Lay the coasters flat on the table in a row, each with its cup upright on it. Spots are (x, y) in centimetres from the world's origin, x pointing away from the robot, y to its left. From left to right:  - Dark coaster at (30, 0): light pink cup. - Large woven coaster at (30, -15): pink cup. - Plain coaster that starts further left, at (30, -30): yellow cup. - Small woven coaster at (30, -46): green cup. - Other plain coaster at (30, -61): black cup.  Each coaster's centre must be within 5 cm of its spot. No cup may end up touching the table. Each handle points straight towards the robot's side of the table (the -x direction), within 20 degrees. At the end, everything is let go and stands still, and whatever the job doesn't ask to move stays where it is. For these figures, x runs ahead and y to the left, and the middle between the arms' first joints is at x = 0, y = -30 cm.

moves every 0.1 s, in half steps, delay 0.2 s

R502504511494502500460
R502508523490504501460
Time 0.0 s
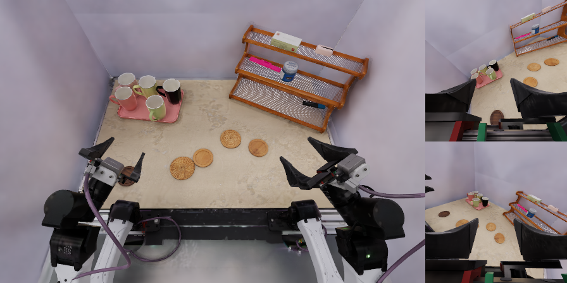C562 R556618309445479581583483553086 L443629319540490591586538467086

R507524554476510501460
R512536580465516500460
R513562611449520498460
R517580629438524498472
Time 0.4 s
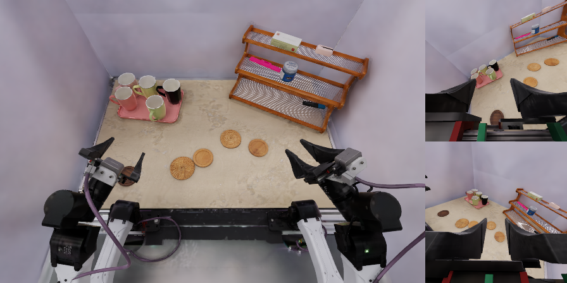C562 R557620313447484583585486551035 L443629319540490591586538467086

R523600632434528494495
R531608627435534492500
R529614610440532488500
R527614596445530486500
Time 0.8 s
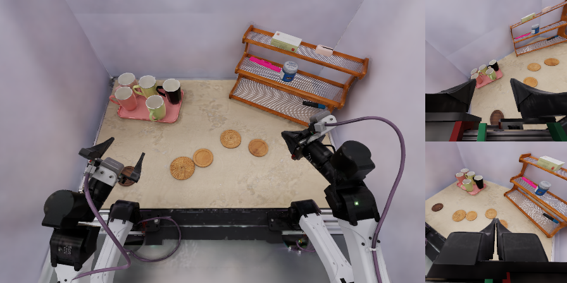C562 R557637334454519587588502547000 L443629319540490591586538467086

R520620580448526483500
R515626571451522480500
R505632553454516477500
R501630542460512475500
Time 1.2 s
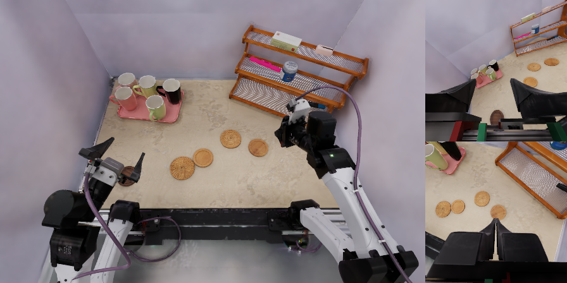C562 R561664348469557576594509532000 L443629319540490591586538467086

R498614532474508478500
R496602525482506481500
R498570518495504489500
R500548514502504493500
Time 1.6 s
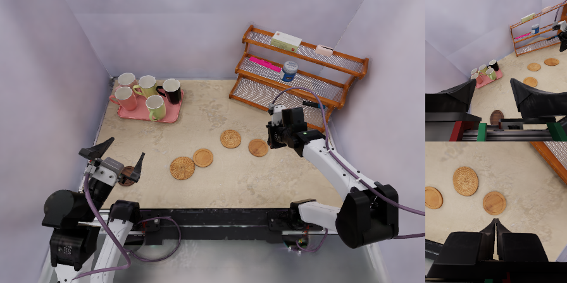C562 R560689352480581556596506526000 L443629319540490591586538467086

R500518514507504496500
R498500516511502498500
R497492514510502499500
R497492511508502500500
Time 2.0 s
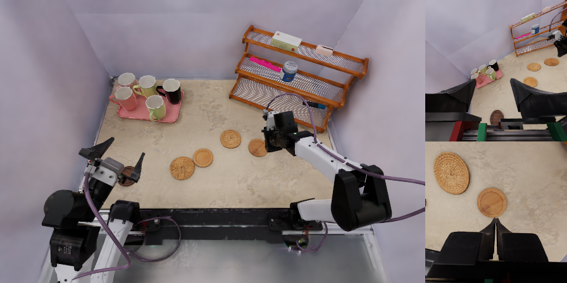C562 R561698352484584552597503525000 L443629319540490591586538467086

R498494507507502499500
R498494507507502499500
R498494504
R498494504
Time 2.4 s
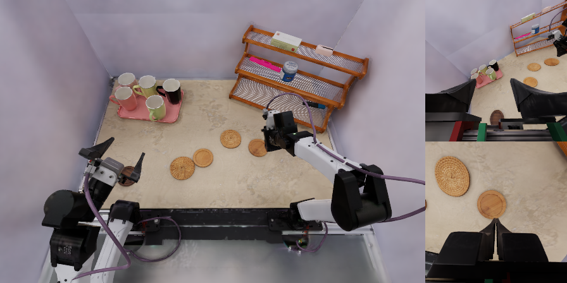C562 R560698353485583553597502524000 L443629319540490591586538467086

R498492504
R500492503
R501492501
R500494500
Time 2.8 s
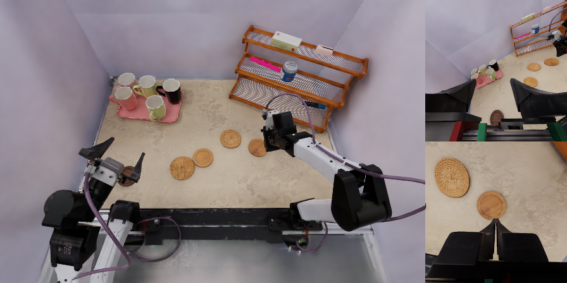C562 R560698353486582555597501524000 L443629319540490591586538467086

hold
hold
hold
hold
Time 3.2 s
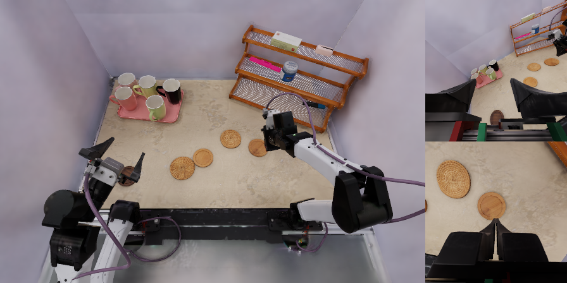C562 R560697354486582556597501524000 L443629319540490591586538467086

R495508513501498501500 L500504503497500500460
R488514528506498503500 L500508506496498498460
R483536535504496502500 L500516511490498498460
R480558535 L499524517484498498460
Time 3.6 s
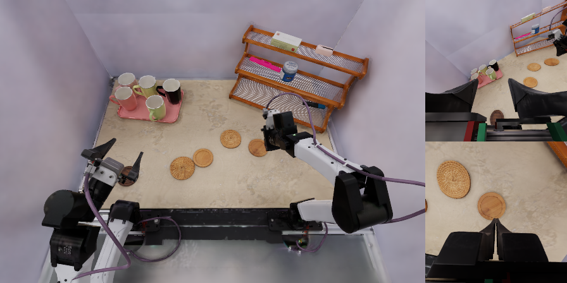C562 R560697354485581557597501524000 L443630319540490591586538467061

R484568521 L501540524476498495460
R490566510497496500500 L500552530469498493473
R496554498497498500500 L499566534462494492495
R499546496497498500500 L496576537458490490500
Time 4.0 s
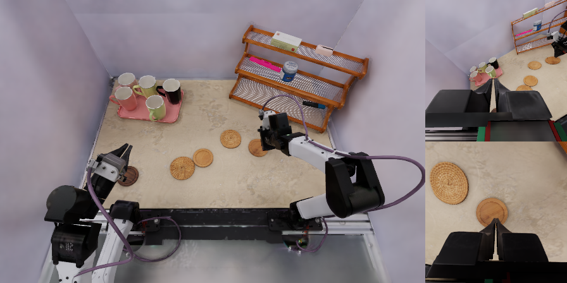C562 R558705357485582556597501525000 L443632321538495592587536466002

R503534492 L492588535452486490500
R509526492499502501500 L486594535449482490500
R523530481496506501500 L474594530449476490500
R536536469494508500500 L469594526451472491500
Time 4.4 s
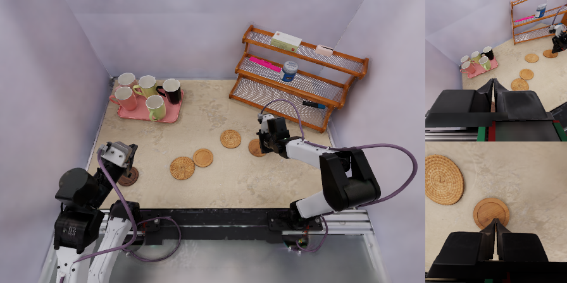C562 R558709357485581557597501525000 L443643326536513592588527462000

R552536456492514500500 L465592519454470491500
R570538448489520497500 L466592513455470490500
R585538439485526495500 L460588507458466490500
R591538434485528495500 L455586504458464490500
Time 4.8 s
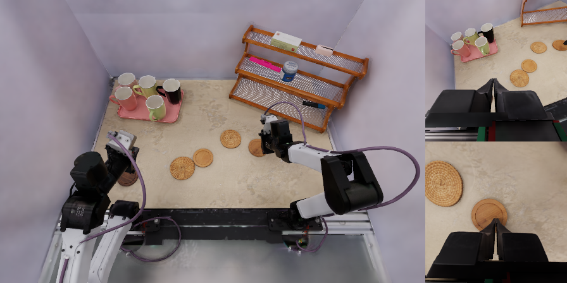C562 R561709357484576562598502522000 L439657330525536590593516468000

R596538429483530497500 L453582497459462492500
R594538425483532497500 L451582494461462490500
R587538426483530497500 L449580487462460492500
R579540429483528497500 L447578484465458492500
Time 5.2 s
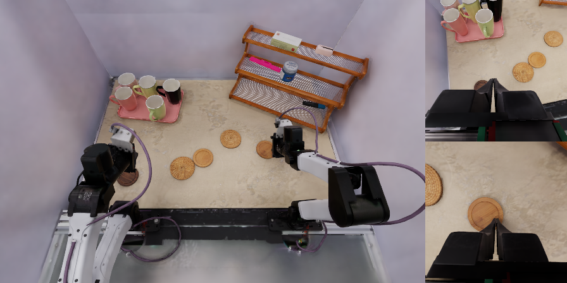C562 R573709353493574567600503508000 L433670331512554583598507481000

R566536438480524497500 L447574479466458493500
R556532445479520498500 L446574474468456492500
R540530452479516498500 L447572470471456492500
R530528456479512498500 L449570466473456492500
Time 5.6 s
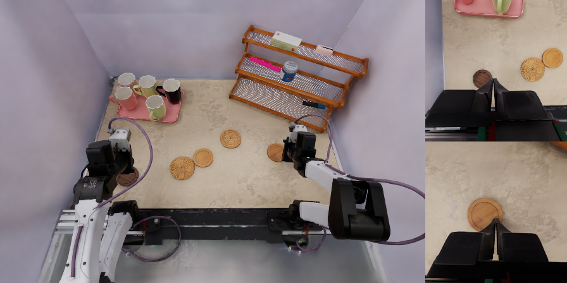C562 R584709349503573569600503493000 L425682328499568573600502499000

R518518464480506499500 L457562469478462494500
R512508469480504499500 L461556470482466495500
R511484476482502498500 L471546478487474495500
R509460486483502499500 L476540484492478497500
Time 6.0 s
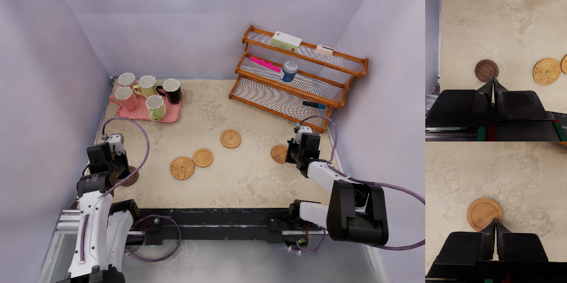C562 R588709347506574567599503487000 L418692324488579561598500519000

R509450495487502498500 L485526495499486499500
R510448502493500498500 L489518502503490500500
R509468497493500498500 L491506508504492502500
R506488492492500500500 L491500508506494500500
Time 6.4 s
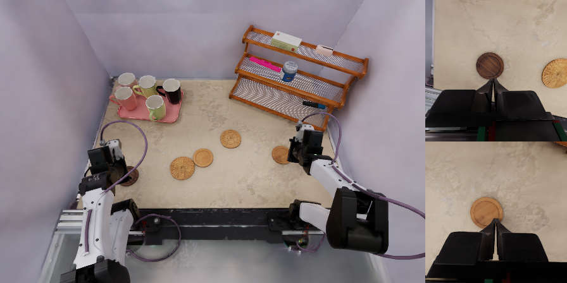C562 R588704346507577564599503486000 L415699320485583553596500528000

R506494495493500498500 L493496510507494502500
R507490502 L494496508506496500500
R508488506 L496496507504496502500
R507486507 L496498507
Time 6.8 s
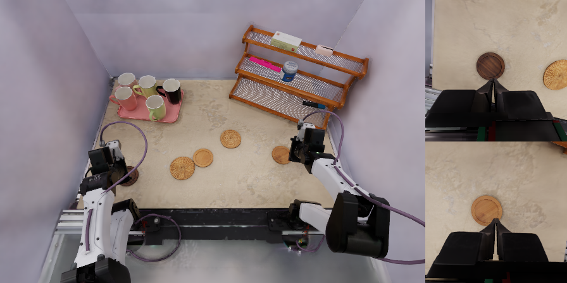C562 R588703344507579561599502486000 L415700320484583553596500529000

R505488509 L494498505
R505492506 L496498504
R504498502
hold
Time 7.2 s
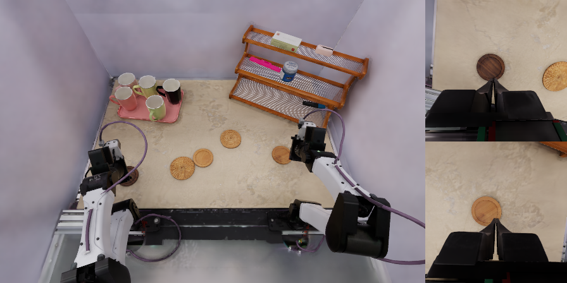C562 R589701345507579561599502486000 L415700320483582554595499530000

hold
hold
hold
hold
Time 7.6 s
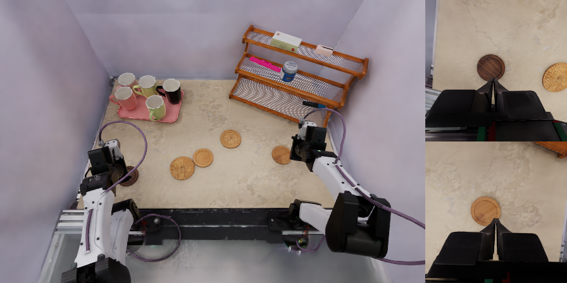C562 R589701345508579561599501486000 L414699321483582555595500531000

R486502505500496500500 L497502514507500502500
R476500509501492501500 L493502528514500503500
R440498521503482500500 L490508536517500506500
R408494531506474500500 L490510539518502505500
R367492545508462503500 L490514539517502506500
R347488556513458505500 L490516539517502506500
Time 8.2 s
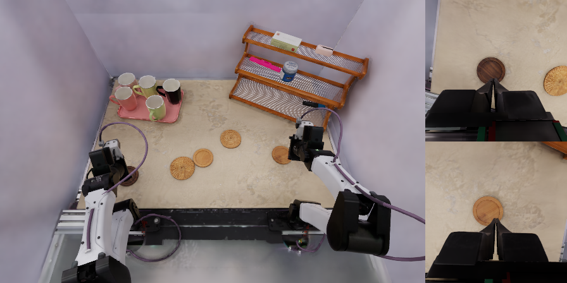C562 R585701346505580560600500492000 L414701323481579558595500531000

R335484564514456506500 L492518535515502505500
R328482568517456506500 L493520534515502505500
R328478571518456508500 L497526520508502503500
R327480569517456509500 L501532507503502500500
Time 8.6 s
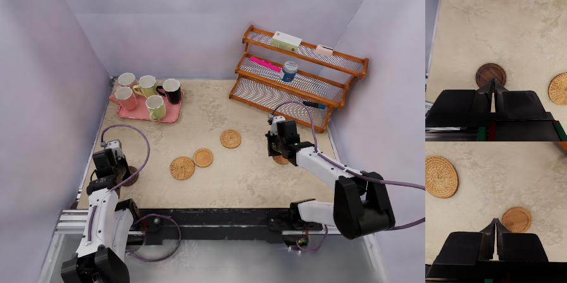C562 R562702352488579560598500519000 L412706326480576562595500531000

R344480562515460510500 L507520510503506500500
R358480553514462509500 L509508516504508502500
R394484536511470509500 L523504528507516502500
R421486524510476507500 L533506535507522502500
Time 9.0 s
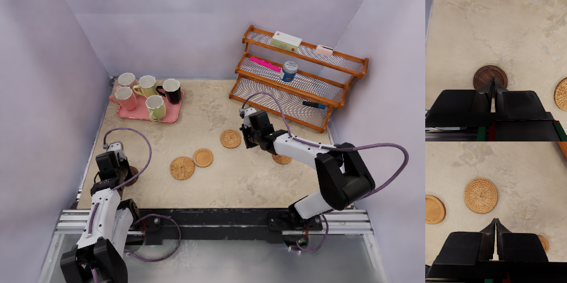C562 R537701362474576559592500540000 L412710327480575563595500531000

R453490511507484507500 L547506550510528502500
R470492503504488507500 L552508558513532502500
R476492501503492506500 L557508564516532502500
R477492499503492506500 L560508564517532501500
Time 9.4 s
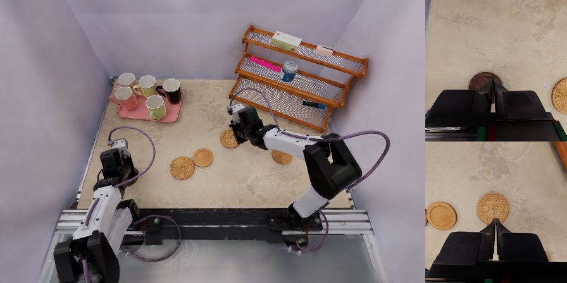C562 R528700366468574559588500548000 L415710333483572568597501523000

R479492501503494506500 L562510560516530499500
R480496497503494506500 L559510557514528498500
R482496498503494506500 L558512553511526498500
R486498500501496504500 L558514550511524498500
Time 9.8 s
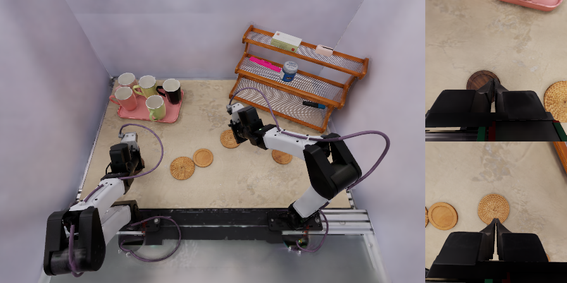C562 R527699366467574559587500550000 L422710345491564576599501510000

R493500498 L558514547511524498500
L558514544510522496500
R500500500 L500500500500500500500
L500500500
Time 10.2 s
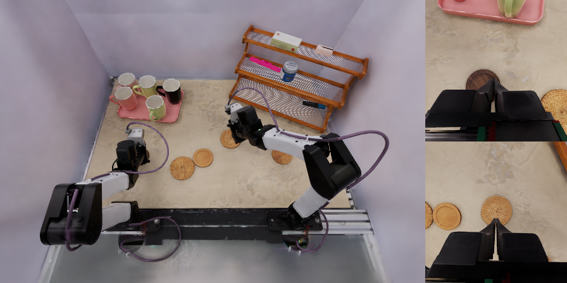C562 R525699366464572559586501551000 L426709352496557582600501504000

L487498477494496500500
L496506479492500500500
L503514486489502500500
L503514489492502500500
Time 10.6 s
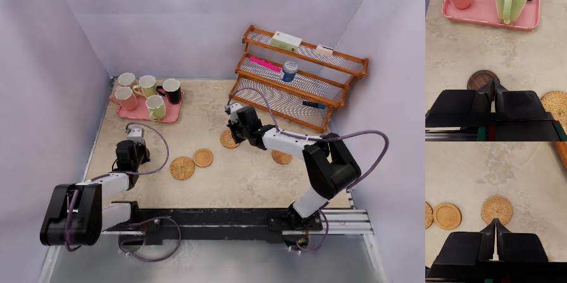C562 R525699366463572558586501552000 L426708353496554584600501504000

L502510493494502500500
L503506497
L503504497
L503504497
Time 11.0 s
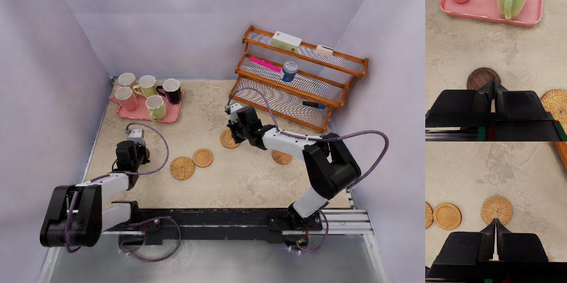C562 R525699366464572558586501552000 L426709352496556583600501504000

hold
hold
hold
hold
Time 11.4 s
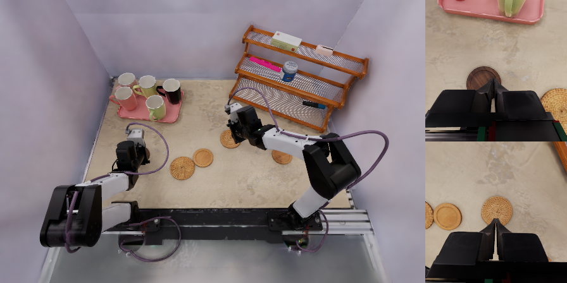C562 R525699366463572559586501552000 L426709352496557582600501504000

L501458507507500499500
L498418513517500498500
L488424487502496496500
L476440465485492495500
L472488444465490495500
L478528430452492496500
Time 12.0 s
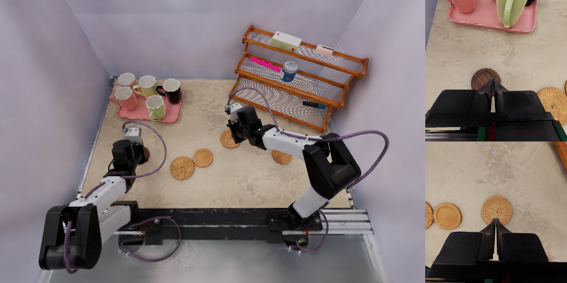C562 R525699366464573558586501552000 L425701351495553585600500505000

L492536445461496496500
L498520466476500498500
L499500490492500500500
L498486504
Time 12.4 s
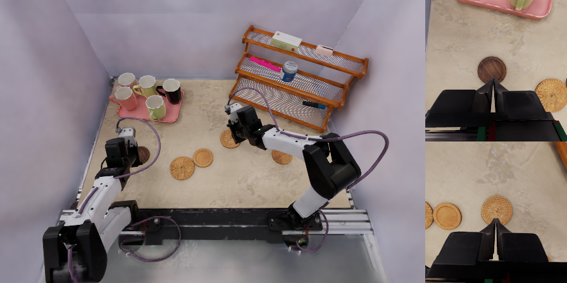C562 R525699366464573558586501552000 L422703343492568573599500510000

L497480511
L497478514506500500500
L497478517507500502500
L497486511
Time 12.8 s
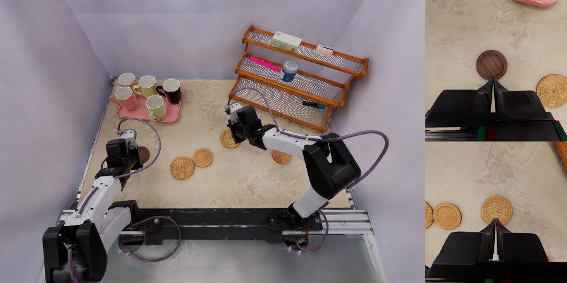C562 R525699366464573558586501552000 L422704341493571570599500510000

L500494506
hold
hold
hold
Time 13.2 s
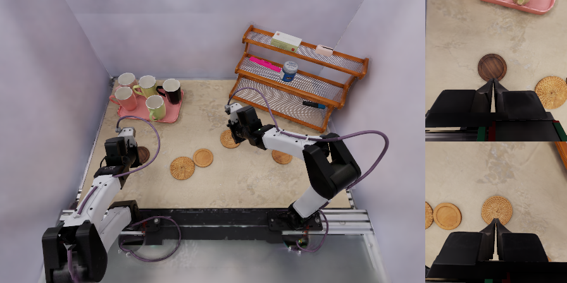C562 R525699366464573558586501552000 L422702342493570571599500510000

L501496521506502500500
L502494540510502499500
L504502557510504499500
R501500499 L506506568510504499500
L508512561511504500500
R503502500 L508518550513504499500
R501502499 L508526526510504499500
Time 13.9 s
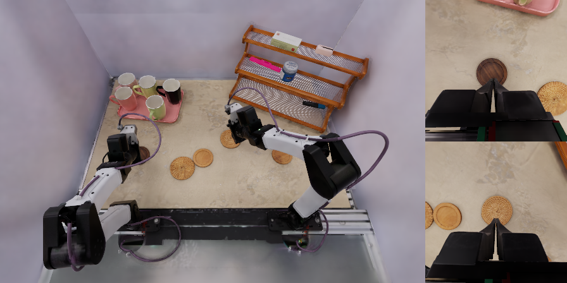C562 R525699366464573558586501552000 L421706347493571570600500510000

L508538503504502499500
L514538489500504500500
L519536482497506500500
L533524488499512499500
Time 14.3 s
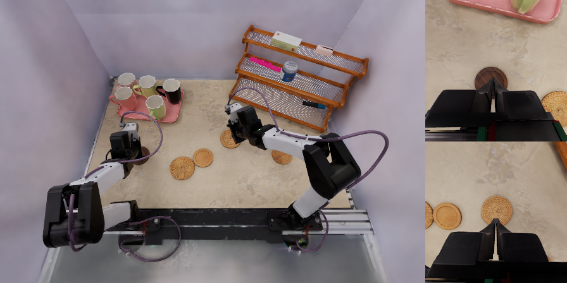C562 R525699366464573558586501552000 L421709352493568573600500510000

L541520491499516499500
L556522489499520499500
L565520491499524499500
L565518491500524500500
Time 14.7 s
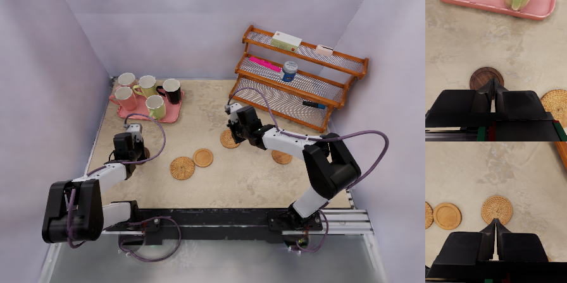C562 R525699366464573558586501552000 L425710353497568574600500505000

L557518490500522500500
L541518489500516500500
L530516488499512499500
L519496491497506500500
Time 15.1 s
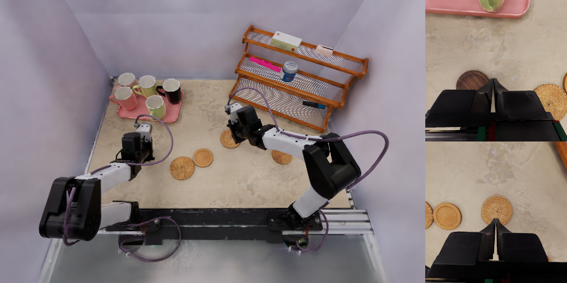C562 R525699366464573558586501552000 L434709354506566575600500492000

L513478491
L508460482
L505444476
L502464473
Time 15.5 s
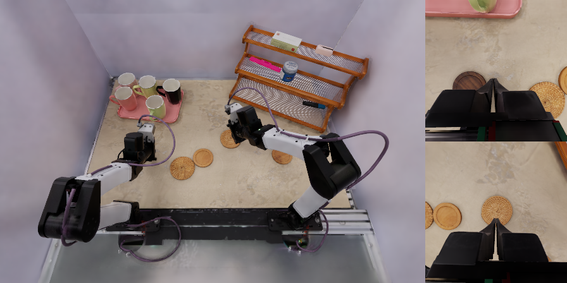C562 R525699366464573558586501552000 L437708354508566575599500489000

L502494470490502501500
L502520473487502501500
L505524479487502501500
L505518485492502500500
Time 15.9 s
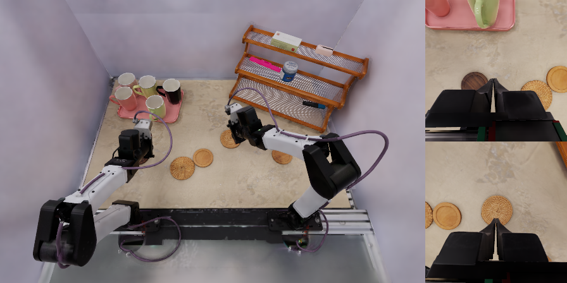C562 R525699366464573558586501552000 L437700353508563577599500489000

L505516487492502500500
L505514490494502500500
L503510492
L503506494
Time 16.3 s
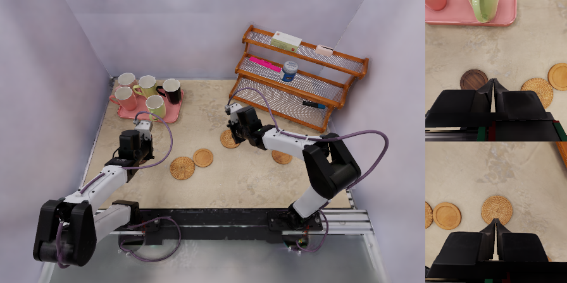C562 R525699366464573558586501552000 L436701351508566575599500489000

L502504496
L503504497
L502504496
L500504497
L500504497
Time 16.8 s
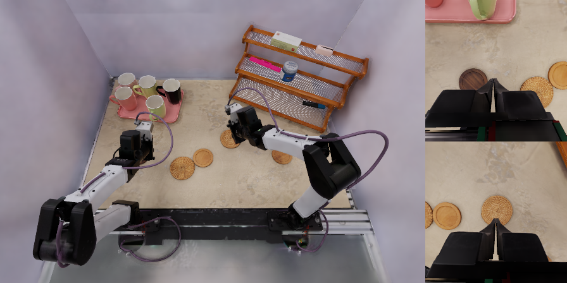C562 R525699366464573558586501552000 L437702351509566574599500488000

L499504499
L497504497
L499504499
hold
hold
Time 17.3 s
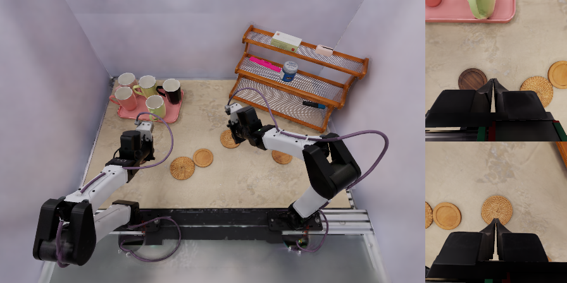C562 R525699366464573558586501552000 L437702351509567574599500488000

L500496503
L500496503
R491504514503500500500 L511494500503504500500
R482508528 L523490501506508500500
R467524550504500502500 L560492493510520499500
R454538571 L587492490514528498500
R457538562507500504500 L626488486520542495500
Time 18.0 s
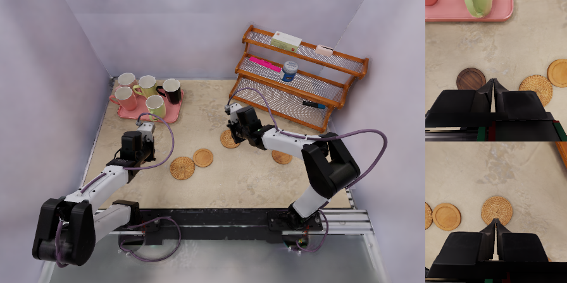C562 R525701367464573558586501552000 L439702350511567574599500485000

R469534546508500506500 L649482486526548492500
R485528519507500504500 L663476490532552487500
R493532507504498502500 L669476490532552484500
R503536492 L647474496527544482500
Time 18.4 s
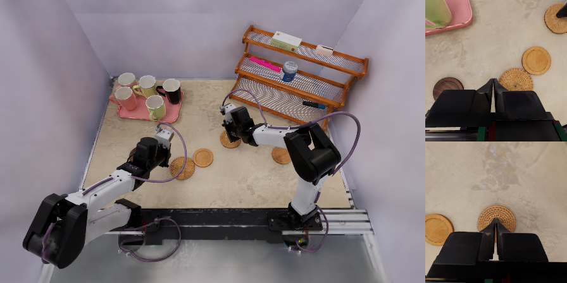C562 R521709373464573558586502552000 L460703345533562571591500459000

R510534482 L634466503528538480500
R524540467493500496500 L599460512523526481500
R534546454492502494500 L577456518522518482500
R550550439489502494500 L553452521519510485500
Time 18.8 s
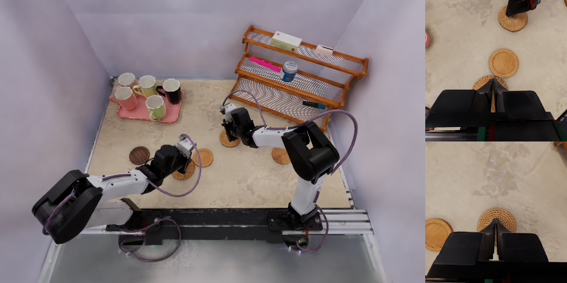C562 R520709375461568562586502552000 L481705341553556564578499437000

R560556424485504490500 L539454524517506486500
R574556412481504488500 L529458522514504489500
R582554406479506487500 L523462522512502492500
R591554401476508487500 L521468519510502493500
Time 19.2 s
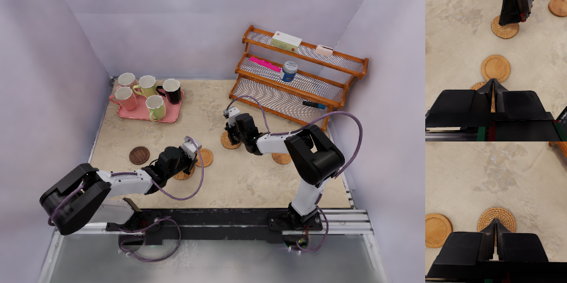C562 R522708371459563566586502552000 L487704341558551564574499433000

R594554398476508487500 L521470519509502495500
R594554398476510487500 L518472516509502495500
R591556398476510487500 L512482510504502496500
R581554408475508485500 L506492503
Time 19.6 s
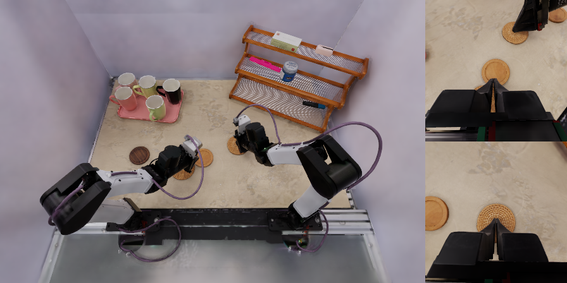C562 R532708361461562568587502549000 L488701342559547565574500433000

R572552416474508486500
R563542427474508486500
R560534430474508486500
R552532435474506486500
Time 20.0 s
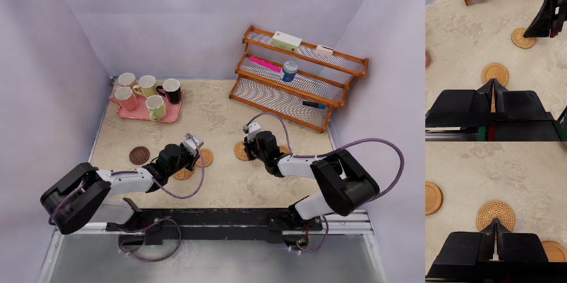C562 R540708354463562569589502545000 L490699343561545565573500432000

R544532445475506488500
R530520461479504489500
R521510472480502491500
R515486481483502491500
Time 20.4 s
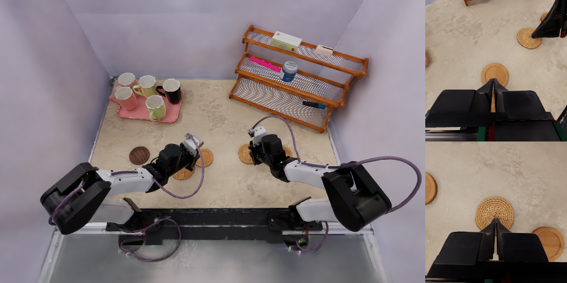C562 R545708348467566568590502543000 L490699343561545565573500432000

R509462492485502492500
R504452499489502494500
R501446504494502497500
R504466502
